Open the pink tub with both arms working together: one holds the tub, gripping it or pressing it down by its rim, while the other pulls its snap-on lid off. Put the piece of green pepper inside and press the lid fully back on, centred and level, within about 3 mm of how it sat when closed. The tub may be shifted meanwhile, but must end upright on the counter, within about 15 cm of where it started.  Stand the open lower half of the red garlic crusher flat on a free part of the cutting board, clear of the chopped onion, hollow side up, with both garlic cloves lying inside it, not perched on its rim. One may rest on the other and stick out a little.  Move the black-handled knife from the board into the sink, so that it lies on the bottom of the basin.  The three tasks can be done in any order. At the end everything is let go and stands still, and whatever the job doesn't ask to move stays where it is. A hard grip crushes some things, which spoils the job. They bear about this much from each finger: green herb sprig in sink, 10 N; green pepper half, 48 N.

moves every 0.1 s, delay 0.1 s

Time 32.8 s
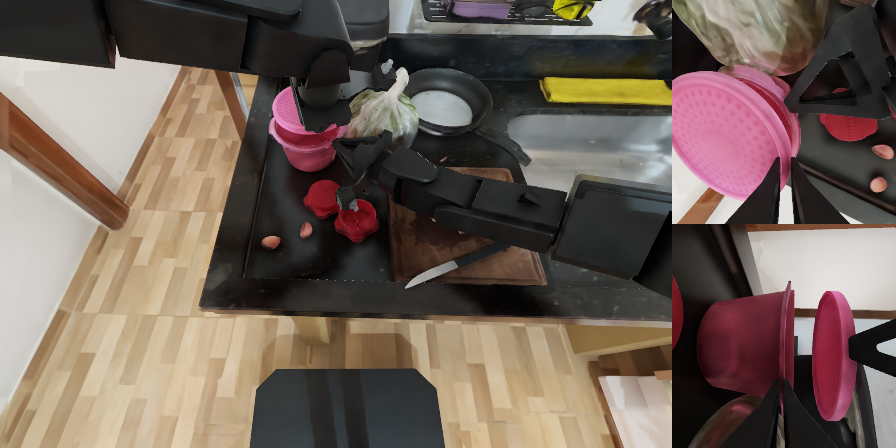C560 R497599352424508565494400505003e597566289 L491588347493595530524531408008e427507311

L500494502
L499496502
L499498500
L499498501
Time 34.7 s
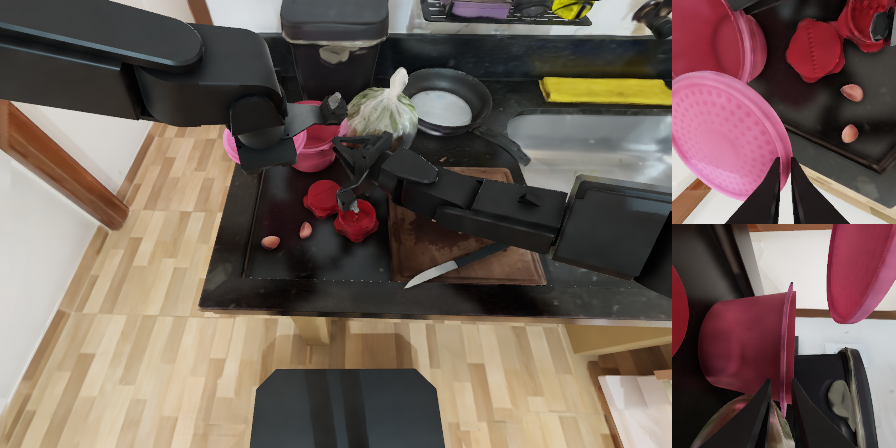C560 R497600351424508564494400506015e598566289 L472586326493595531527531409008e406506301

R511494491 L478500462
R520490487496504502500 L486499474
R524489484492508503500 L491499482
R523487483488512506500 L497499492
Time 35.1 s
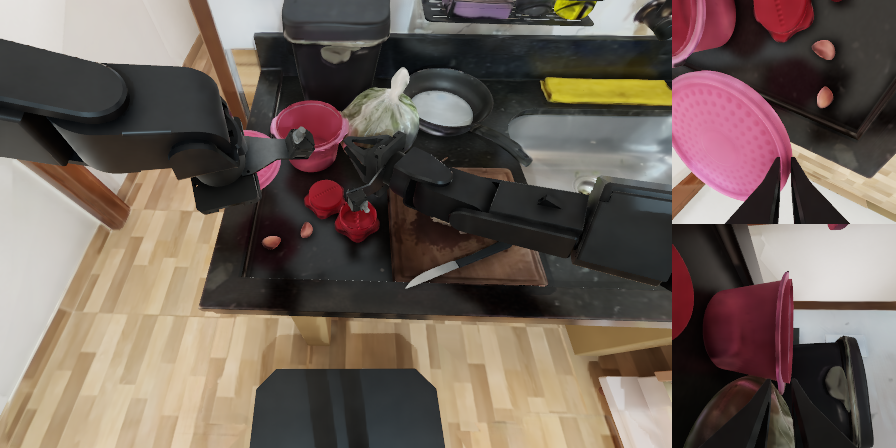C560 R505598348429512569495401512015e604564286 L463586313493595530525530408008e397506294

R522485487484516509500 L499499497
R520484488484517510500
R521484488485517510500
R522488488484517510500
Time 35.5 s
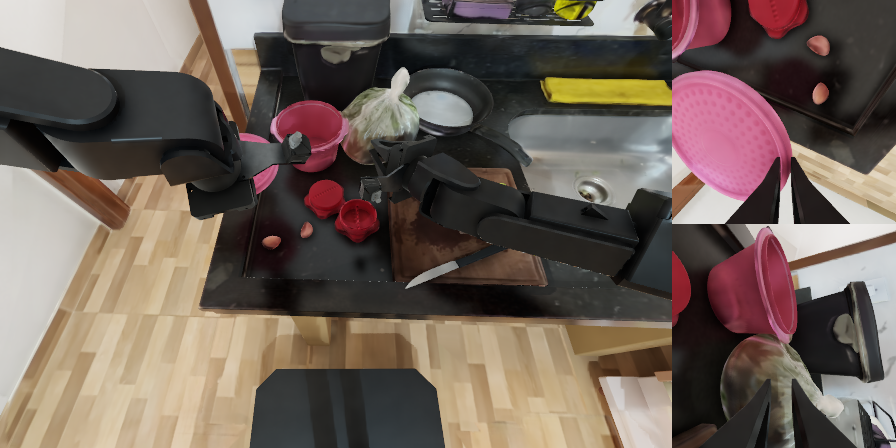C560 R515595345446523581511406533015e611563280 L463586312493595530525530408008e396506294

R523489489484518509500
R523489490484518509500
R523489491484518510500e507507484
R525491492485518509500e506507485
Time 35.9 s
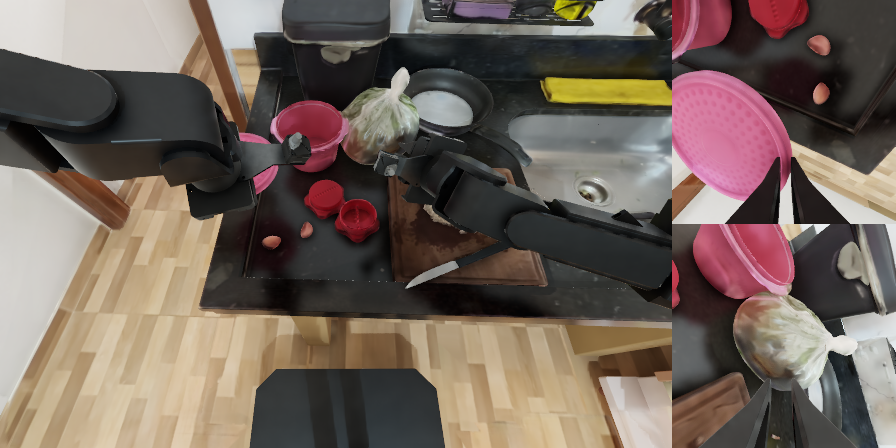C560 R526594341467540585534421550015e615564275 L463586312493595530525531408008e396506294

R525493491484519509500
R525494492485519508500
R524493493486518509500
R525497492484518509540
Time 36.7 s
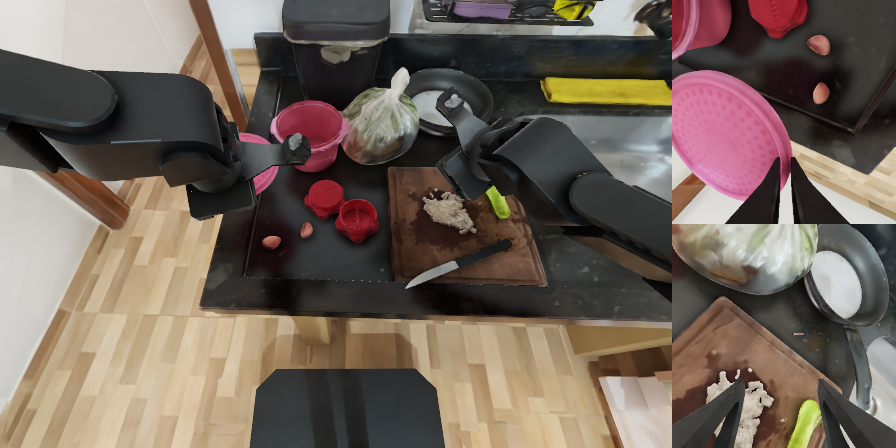C560 R550594334499579561581465547058e619566268 L463586312493595530525531408008e396506294

R527501495484519508500
R529505495483520508500e508487500
R531506497484521507500e510482503
R533506500484520504500
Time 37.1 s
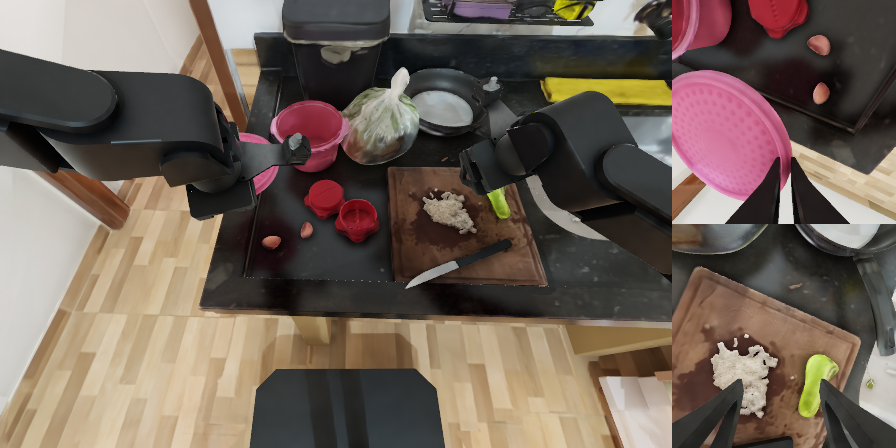C560 R559596328500593538595488529058e621563267 L463586312493595530525531408008e396506294

R529505501485520505500
R525506501488516503500e509474507
R524505502490513502500e508479504
R518504503493510501500
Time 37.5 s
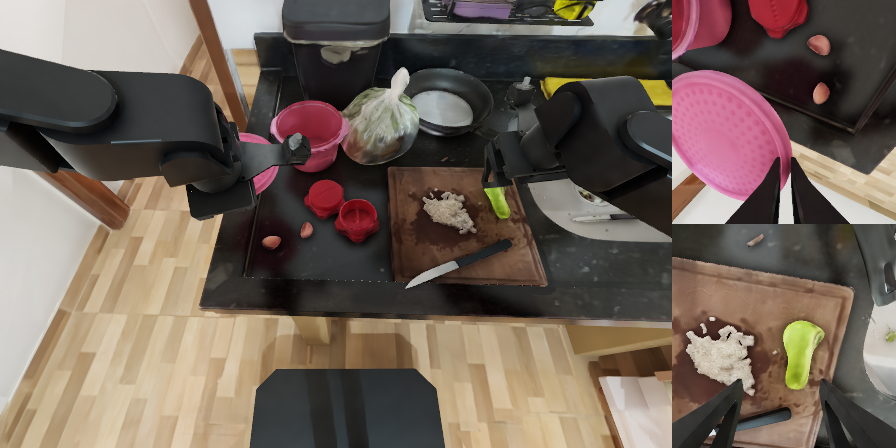C560 R567599326498598518600500509058e625555269 L463586312493595530525531408008e396506294

R514503505496508500500
R507502504498504500500
R505500505e501491504
R504499504e501491504
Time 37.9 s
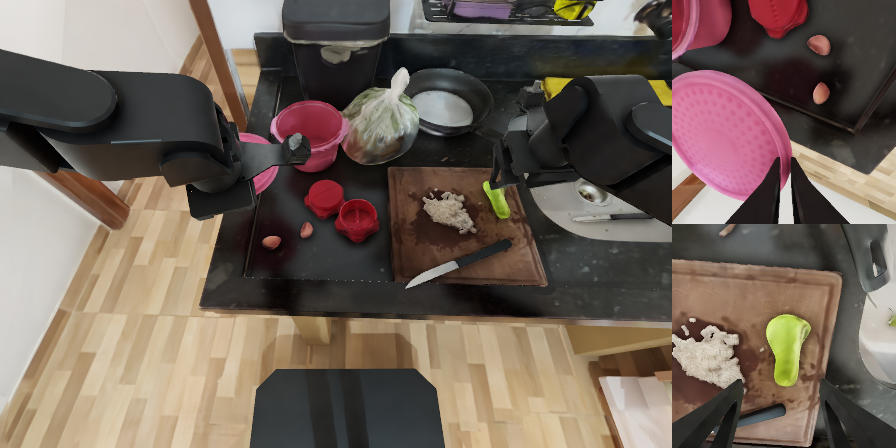C560 R569600326498599514600501504058e626553269 L463586312493595530525531408008e396506294

R507497505
R505499504
R504499504
R503500503
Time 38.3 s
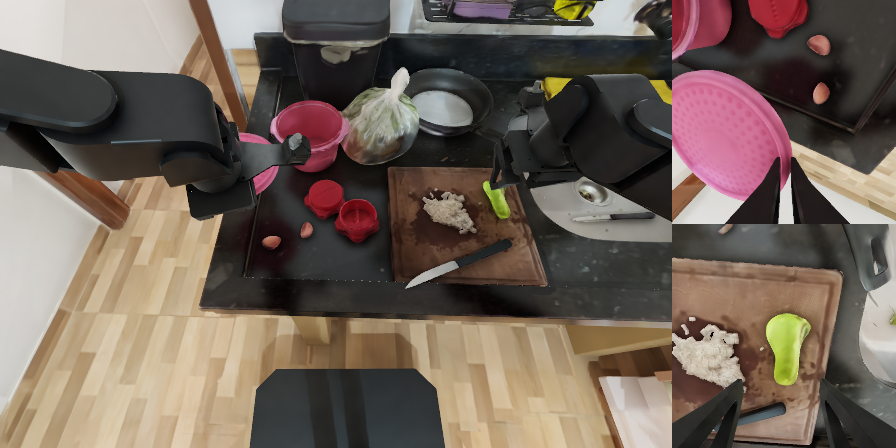C560 R570600326499599513600501504058e626552270 L463586312493595530525531408008e396506294

R502499503
R501498502
R500498502
R500498501
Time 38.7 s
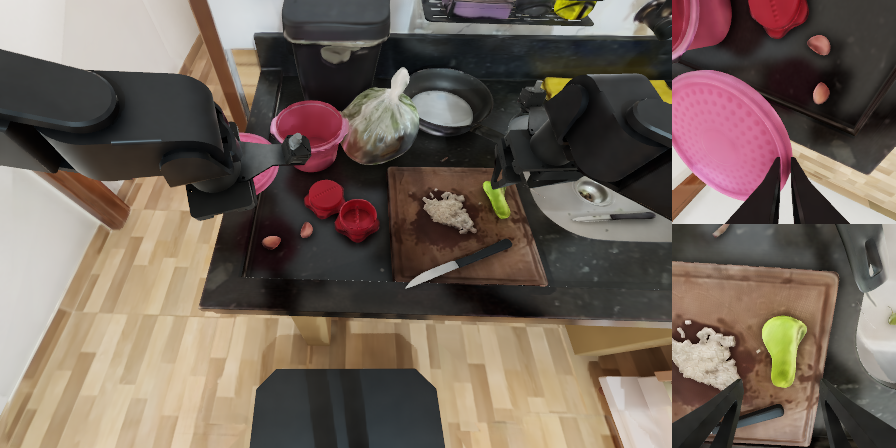C560 R570600327499599514600501503058e626552270 L463586312493595530525531408008e396506294

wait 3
R500505500
R500511501
R500519499499501500500
R499524497e498497504
R497525494e499494505
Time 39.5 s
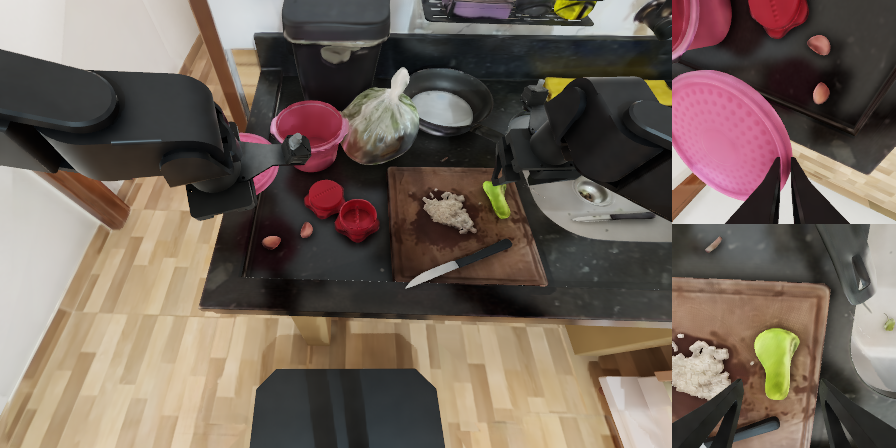C560 R571605329498599516600502500058e626552270 L463586312493595530525531408008e396506294

R500518496
R502511501
R501514499
R498515497e498499503
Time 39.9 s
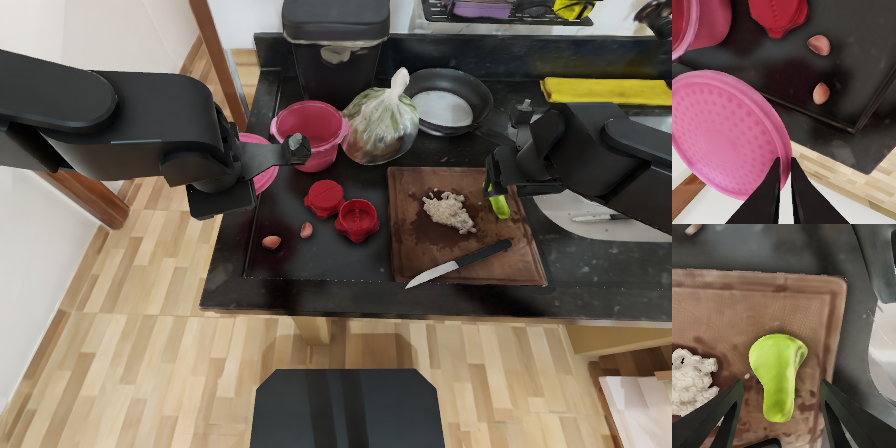C560 R572610329500599517600500501058e625551271 L463586312493595530525531408008e396506294

R497517494e498498503
R498511494498499499495
R498502499499500500495
R498501499499500500491
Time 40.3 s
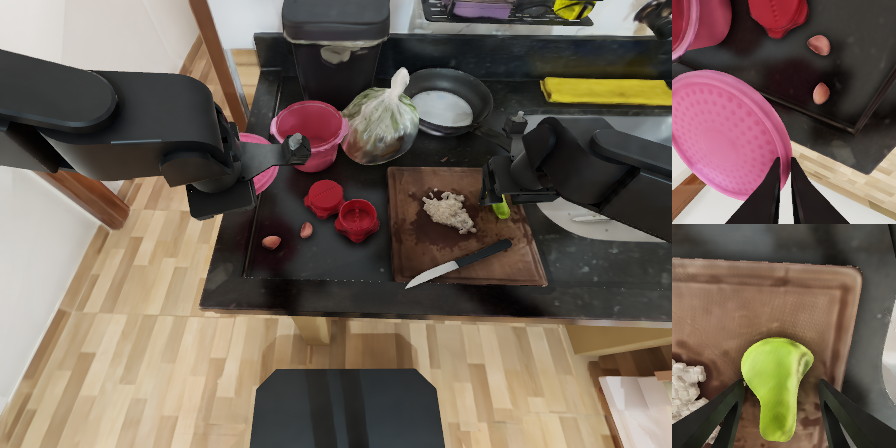C560 R571614328500599515600500501054e625551271 L463586312493595530525531408008e396506294

R497501498499500500491
R497501498499499500491
R497501498499499501491
R498501499500499500491
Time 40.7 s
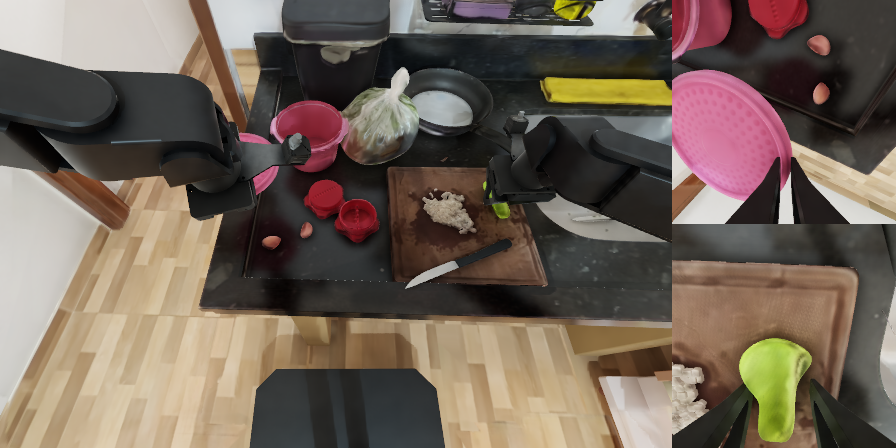C560 R572614328500599515600500501041e625551271 L463586312493595530525531408008e396506294

R499501499500500500491
R499501498499500500491
R499500498499500500491
R499500499500500500491
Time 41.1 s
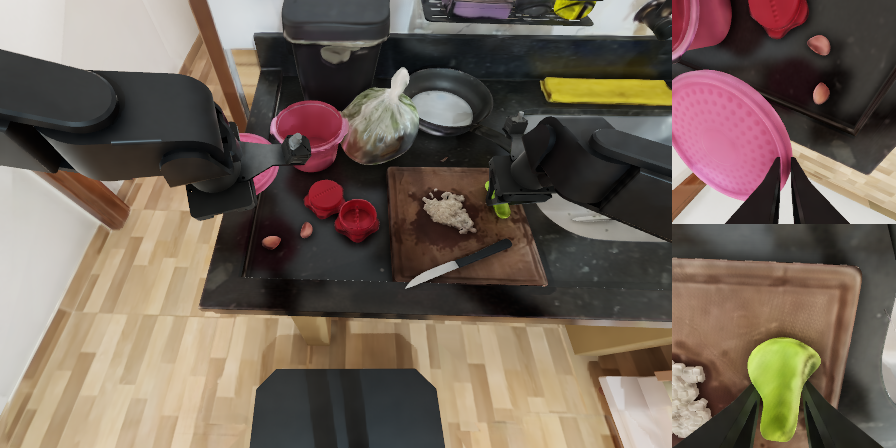C560 R571614328500599515600500501032e625551271 L463586312493595530525531408008e396506294

R499500499500500500495
R499500499500500500495
R499499500500500500495
R499499499500500500505
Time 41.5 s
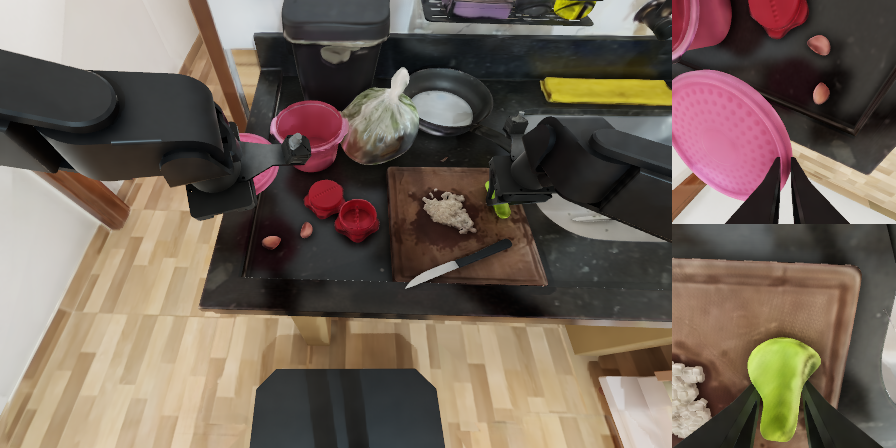C560 R571614328500599515600500500032e625551271 L463586312493595530525531408008e396506294

hold
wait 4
R499492500
R499485500
R496471501500498501500
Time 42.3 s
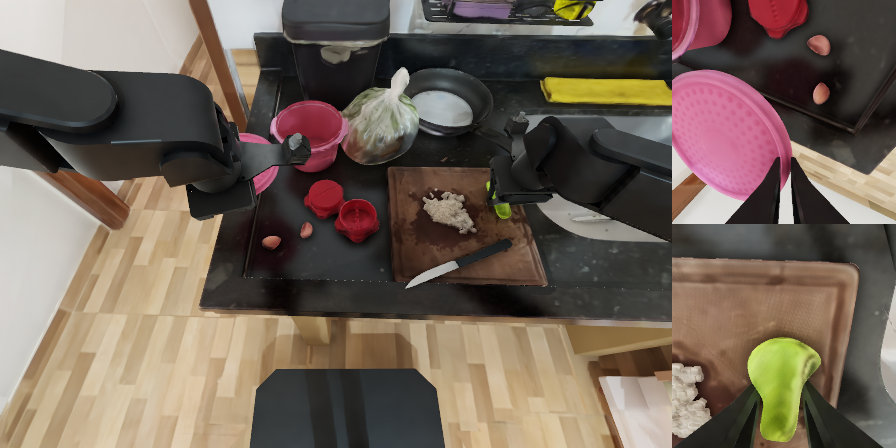C560 R572614327500599513600500500032e625550272 L463586312493595530525531408008e396506294

R493458505502496501500
R482447514505495501500e498467519
R472446516505494500500e490464528
R457453521505492500500
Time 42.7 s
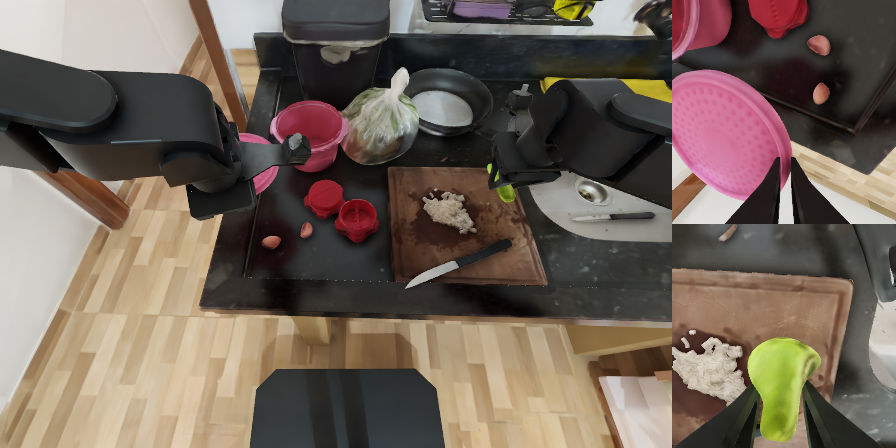C560 R566598330500599513600500503032e622543279 L463586312493595530525531408008e396506294

R441465523505491502500
R435478522503492502500
R440484525502494501500e453483543
R444487531503495500500e451480540
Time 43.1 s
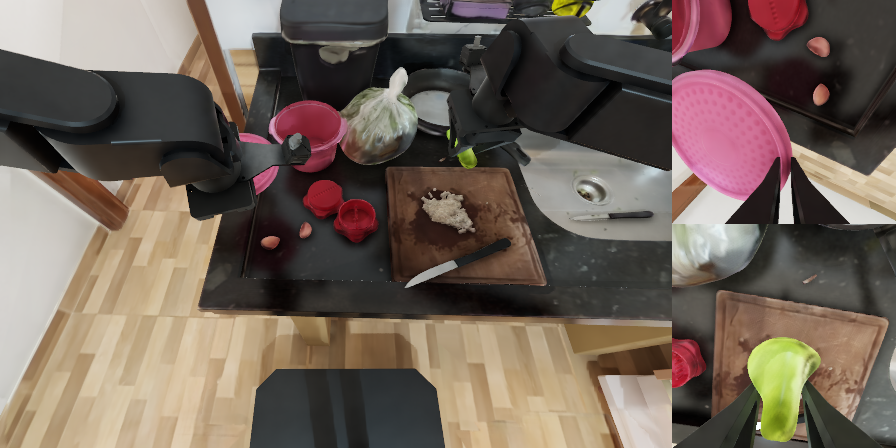C560 R541589337495599516599502516032e608537294 L463586312493595530525531408008e396506294

R445488533504495499500
R443496530503496500500
R442500528502496500500
R443500530503496500500e444489522
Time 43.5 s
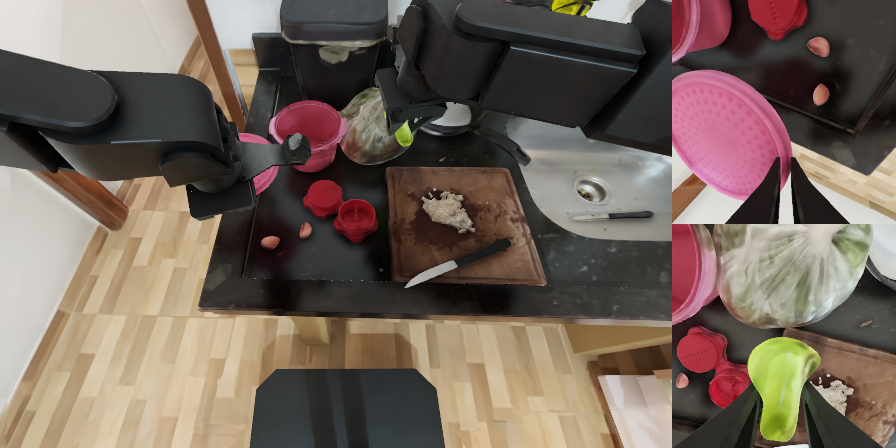C560 R520587346494598518597501523032e590534306 L463586312493595530525531408008e396506294

R444501532503497501500e443487519
R449502531503497499500
R451505529502498500500
R460507523501499500500
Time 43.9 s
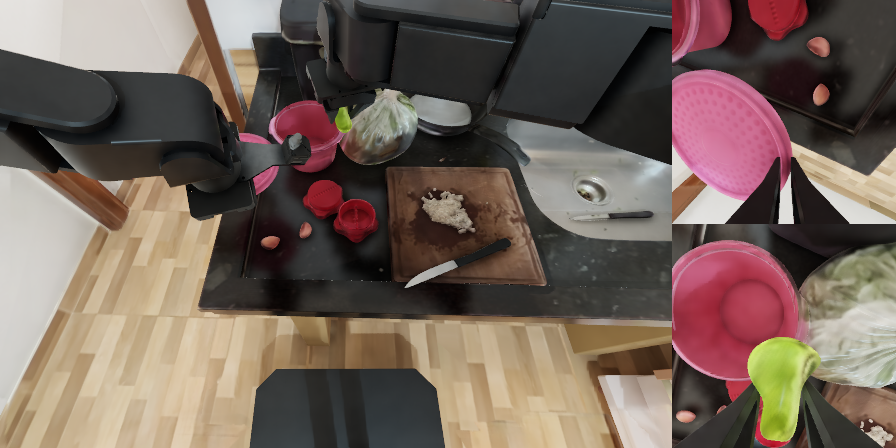C560 R494590357492597522594500533032e566532313 L463586312493595530525531408008e396506294

R469507520500500500500
R482506515
R489504511500501500500
R496501507
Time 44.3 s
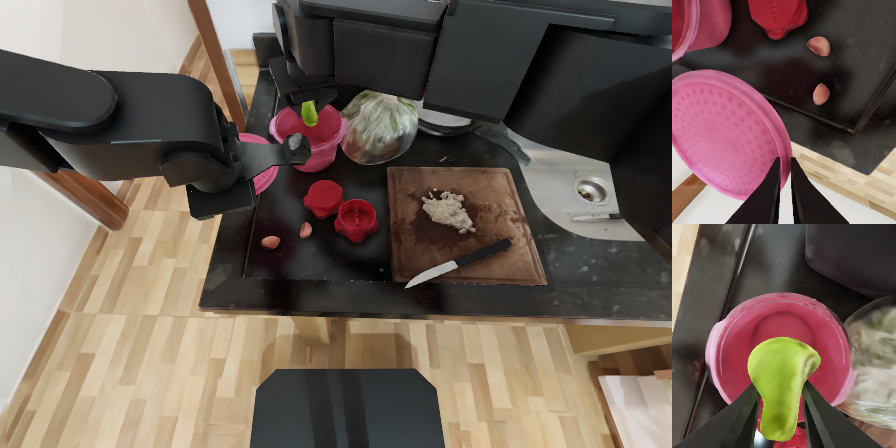C560 R484592362492597523594500535032e553533314 L463586312493595530525531408008e396506294

R499500504
R500499502
R499499501
R499499501
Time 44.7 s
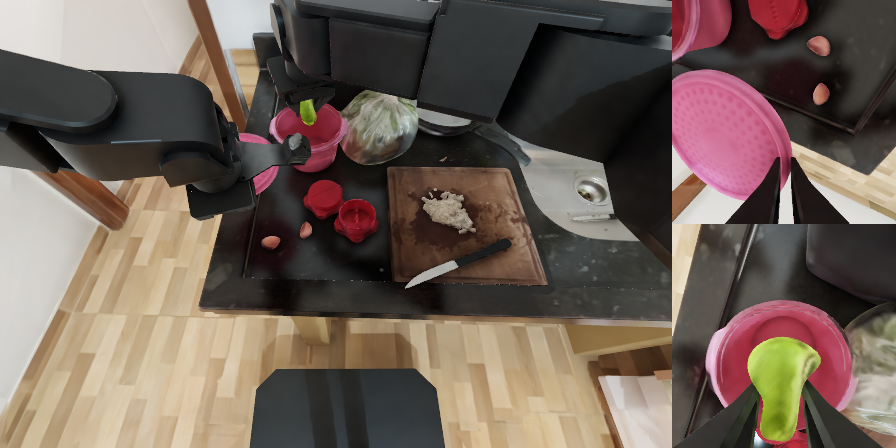C560 R484592363492597523594499534032e552533314 L463586312493595530525531408008e396506294

R499499501
R499498501
R499498500
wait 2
R500507501
R501515502
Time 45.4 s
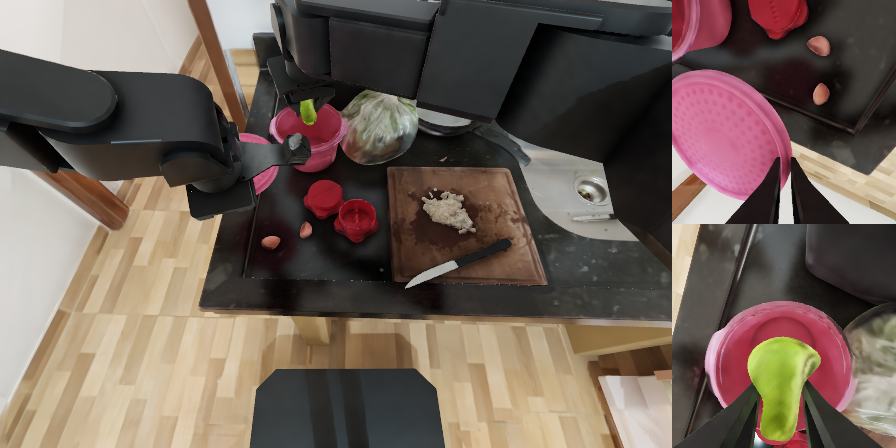C560 R484592363492597523594500534032e552533314 L463586312493595530525531408008e396506294

R502529500
R502534499
R502528498
R502522499
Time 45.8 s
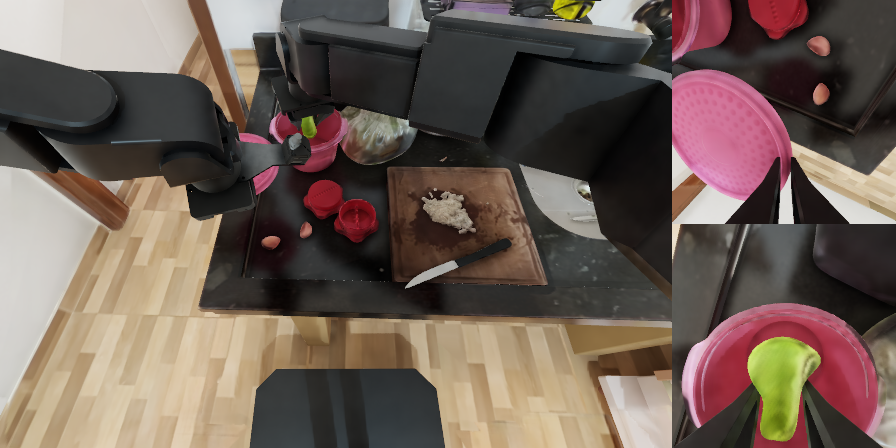C560 R484603363491597522594501534032e550539313 L463586312493595530525531408008e396506294

R502517501
R502517500
R503515499
R503512500
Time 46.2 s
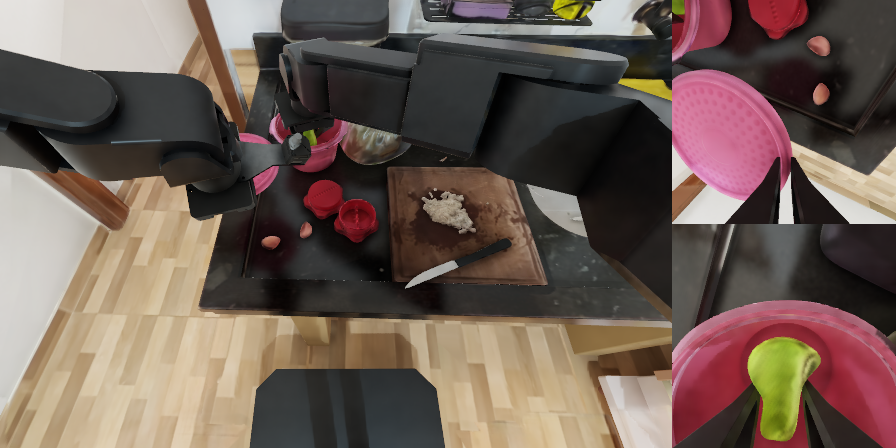C560 R484609363490597522594502534032e549542312 L463586312493595530525531408008e396506294

R502508500
R502508500
R501509500
R502510499
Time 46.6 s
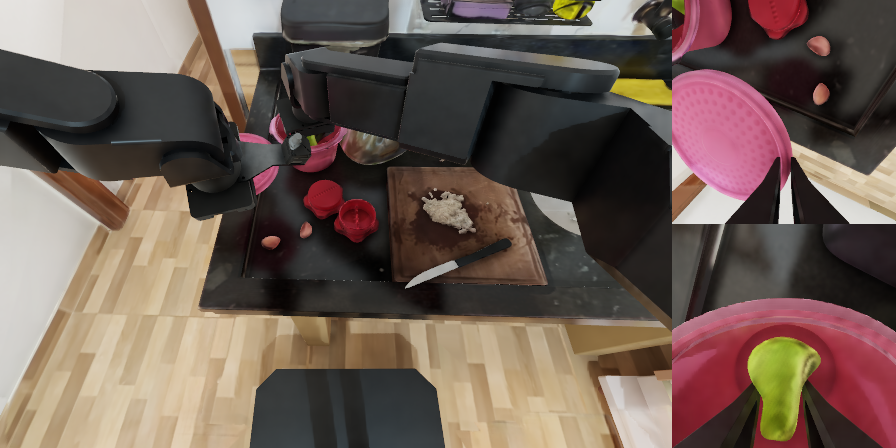C560 R484612364490597522594502534032e548544312 L463586312493595530525531408008e396506294

R502509499
R502506500500500499514
R502503500501500499507
R502501500
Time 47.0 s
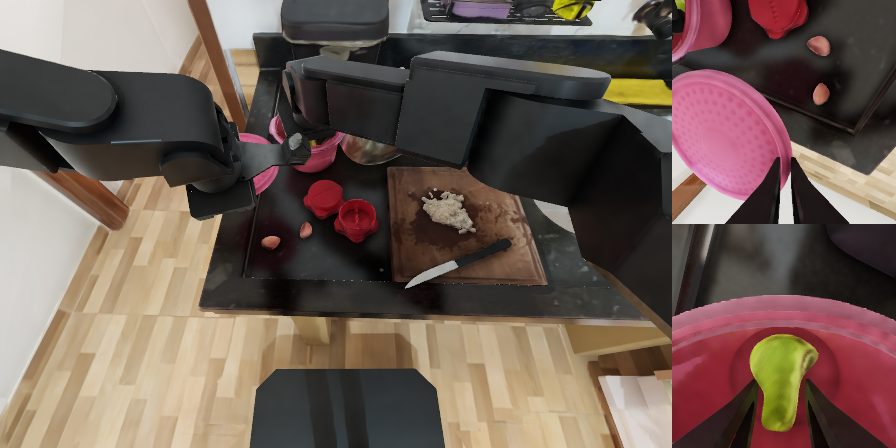C560 R484614364491597522594501534038e548545311 L463586312493595530525531408008e396506294

R501501498
R501501498
R501501498
R501501499
